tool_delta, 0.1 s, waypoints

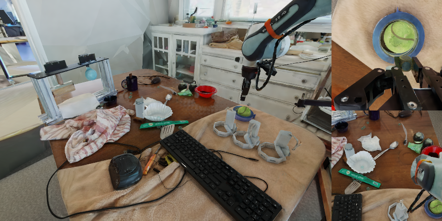R 393 399 790, -1 100 0, -38 0 -93, 18. Camera 522, -1 51 86, 100 2 0

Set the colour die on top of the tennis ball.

R515499515500501500482
